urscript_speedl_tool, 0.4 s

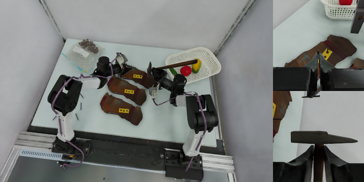R 118 792 545, -81 9 58, -6 -100 6, 20. L -22 816 586, 86 16 48, 47 6 -88, 1. Camera 955, 2 89 46, 100 -2 0

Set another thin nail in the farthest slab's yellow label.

speedl(in_tool([0.000, 0.000, 0.000, 0.00, 0.00, 0.00]), a=5) # right
rq_move(255) # right
speedl(in_tool([-0.076, 0.044, 0.059, -0.09, -0.13, -0.08]), a=5) # left
rq_move(255) # left
